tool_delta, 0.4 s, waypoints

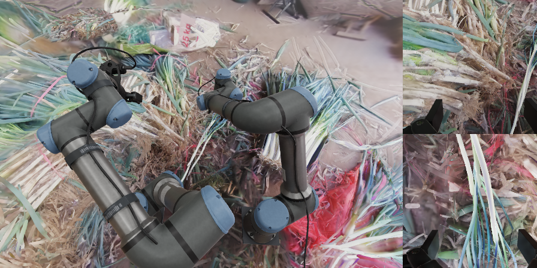R 74 1021 802, -10 99 -13, -77 1 64, 88. L -306 636 583, 4 88 48, 100 -1 -6, 88. Camera 1244, -1 83 55, 100 1 0

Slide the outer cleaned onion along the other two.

R502512542502504481500
